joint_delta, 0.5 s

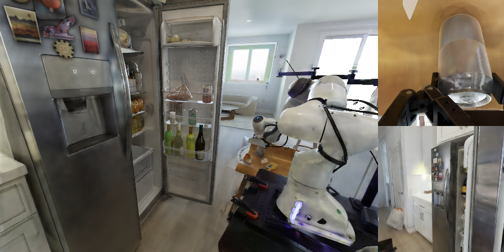R joints -92 62 27 -87 -102 148 104, 260 -715 702, -9 -57 -82, 99 -17 1, 67. Camera 80 633 1254, 55 -78 -30, -81 -58 2

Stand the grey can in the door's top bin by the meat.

R456296546333620493432460
